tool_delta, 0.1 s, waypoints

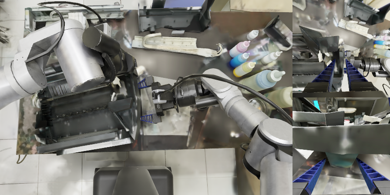R 13 784 99, -93 34 -17, -18 0 98, 102. L -19 653 187, 29 93 22, 93 -32 16, 35. Camera 846, 7 99 15, 100 -7 0

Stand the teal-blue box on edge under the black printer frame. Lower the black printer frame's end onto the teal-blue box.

R494502473498499501502 L505501484500500500501
